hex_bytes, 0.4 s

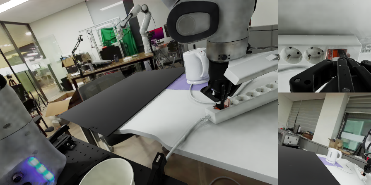R 197 263 411, -4 98 21, -98 0 -21, 0. Camera 315, -10 33 94, 96 28 0

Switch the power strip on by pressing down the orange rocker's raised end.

81B7FE877800800800FFE
